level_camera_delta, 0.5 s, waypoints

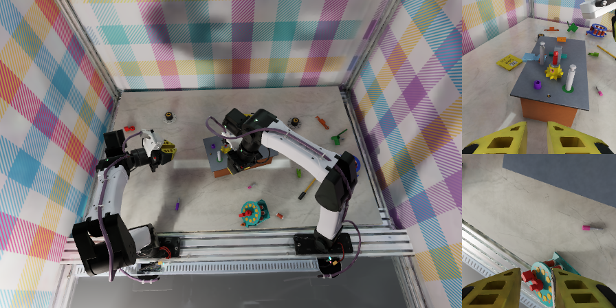R 18 776 381, -26 96 -11, 80 28 53, 22. L -206 746 446, 83 31 47, 49 0 -87, 13. Camera 959, -1 87 49, 100 1 0

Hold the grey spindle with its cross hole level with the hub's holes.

R498486502503500504501 L500500500500500500499
